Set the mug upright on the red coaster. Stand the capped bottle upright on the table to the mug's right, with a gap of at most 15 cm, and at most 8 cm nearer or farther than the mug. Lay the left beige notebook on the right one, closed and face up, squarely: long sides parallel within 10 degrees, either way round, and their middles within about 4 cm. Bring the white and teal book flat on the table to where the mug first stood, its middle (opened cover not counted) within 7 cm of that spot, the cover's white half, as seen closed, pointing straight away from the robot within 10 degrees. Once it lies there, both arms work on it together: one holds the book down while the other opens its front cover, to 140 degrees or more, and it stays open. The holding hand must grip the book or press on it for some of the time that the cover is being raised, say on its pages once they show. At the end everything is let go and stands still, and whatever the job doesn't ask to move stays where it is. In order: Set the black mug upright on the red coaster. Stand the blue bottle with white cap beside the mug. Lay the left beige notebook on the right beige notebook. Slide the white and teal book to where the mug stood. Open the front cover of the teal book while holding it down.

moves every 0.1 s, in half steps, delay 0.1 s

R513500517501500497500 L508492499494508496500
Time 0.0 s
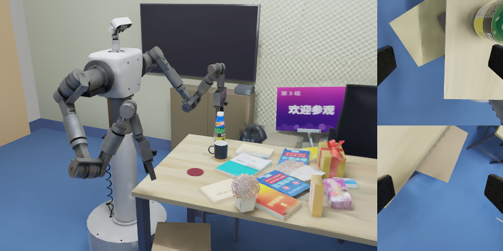C521 R453692596525597492532484407094e396679586 L546689791500600502466502406094e505668818

R526498535 L517482494486516490500
R552498571505498492500 L536464493472532483500
R573496599508498488500e553504545 L550448492459546477500
R581496611510498488500e557500551 L548446491455550472500e499494584
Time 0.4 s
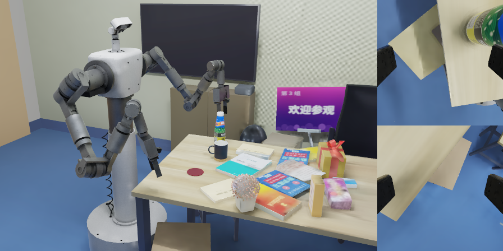C521 R463692610529596496531487406094e403680593 L553682791510598480444489418094e505667827

R585494614510498486500 L542448487453552470500e491500580
R584496618508498486500 L521460482454554472500
R584496618508496488500 L505468473454554472500
R584494618510498488500 L480484463454552472500
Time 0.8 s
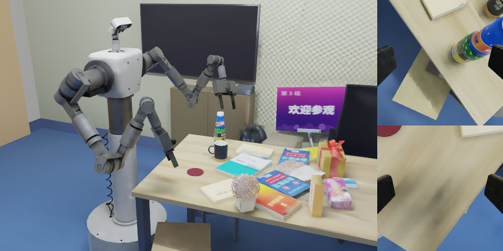C521 R481692634538592503531490406094e414681608 L560672787514580442412483455094e501669840

R584494618510498486500 L459494458454552472500
R584494618510498486500 L447502454454552474500
R584494618510498486500 L444504452457550475500
R584494618510498486500 L457504465468534484500
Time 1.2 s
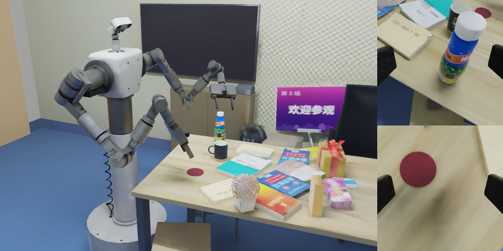C521 R500691658547588510531494405094e422680624 L550672778500555416400497498094e493676842

R582494619510498488500 L473502478480520492500e485514478
R582492619510498488500 L486500486492510496500e495506481
R582492619510498486500 L495498491
R579492616508498486500 L497500497
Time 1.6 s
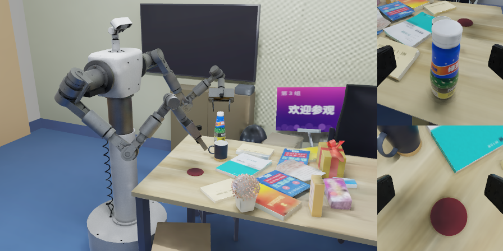C521 R519690683555582516531498405094e427677638 L547672775494548412400500507094e490679840

R577492610508498488500e532472546 L497500497
R554494582507498491500e525476523 L497498497
R534494551504498494500
R516494526
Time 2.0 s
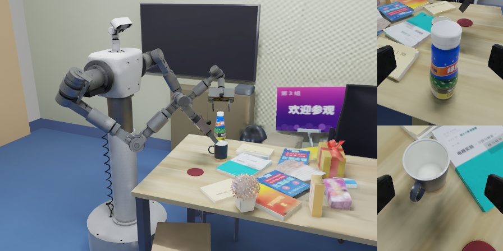C521 R531690700560578520532500405094e432673646 L547672775494548412400500507094e490679840

R503496509
R500498504
R499498503
hold
R500496504
hold
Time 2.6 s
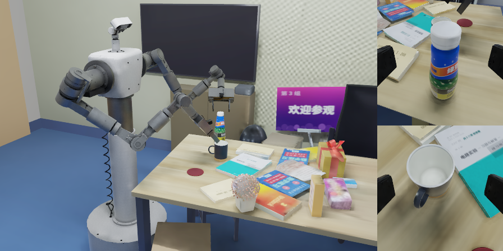C521 R532690701560577520532500405094e432673647 L547672775494547412400500507094e489679840

hold
R504508505 L498510494
R506514511 L497518491
R513528519 L494530483
R522540524e504498500 L491538476
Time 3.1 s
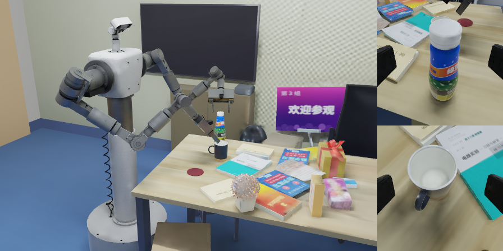C521 R534692703560577521532500405094e432672648 L546676773494547412400500507094e488681838

R525544523e508494497 L492534467498500501480
R528542519 L494528462498500501480
R530538517 L497522463500500500495
R528536513 L498520465
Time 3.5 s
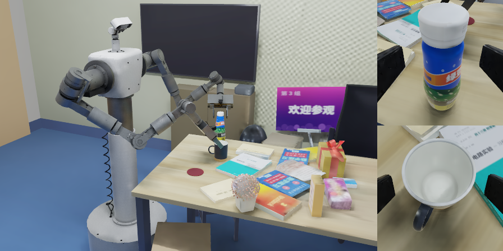C521 R539702707560577521532501405094e433672649 L545682765494547412400500507075e484684834

R521524509 L497514475
R513514506e510492492 L499508485
R506506504499500498475e508494488 L499504492500500500466
R503500503499500498475 L499502496500500500466
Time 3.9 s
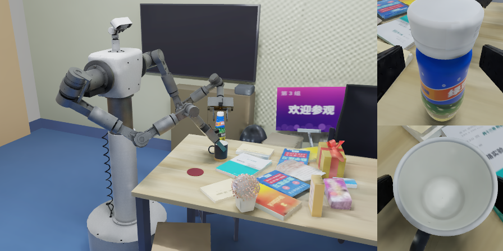C521 R542706709561577520532500405077e434670649 L545684761494547412400500507056e483685831

R500500500500500500492 L500502500500500500486
R500500500500500500493 L500500500500500500494e500500489
R501500502500500500493 L500500500500500500494e500500489
L500500500500500500494
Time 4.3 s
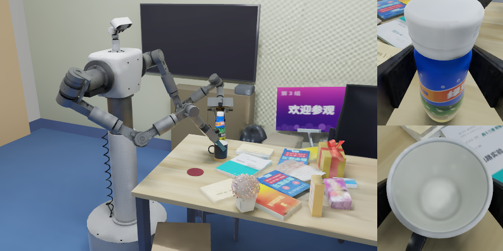C521 R543706709561577520532500405077e435670649 L544684761494547412400500507048e483685830

L500500500500500500504
hold
R500484500
R499466498
R474470471 L500490500
R450478446 L500480500
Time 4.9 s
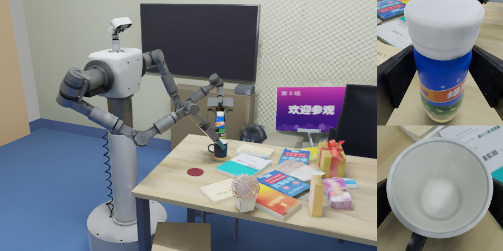C521 R540700707561576521533500405077e434671645 L544684761494547412400500507048e483685829

R434494424 L498466490
R425500413 L499454481
R422504409 L494464443
R424506409 L490476408499502498500
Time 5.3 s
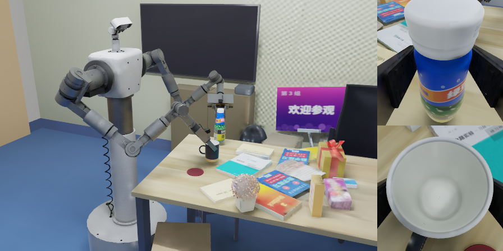C521 R525700689561577520532500405077e424679632 L543677755494547412400499507048e485683824

R423504411 L484484388
R423504411 L484486380500502500500
R439512427 L486488386e497490416
R453520443 L487488394500502500500e496490425
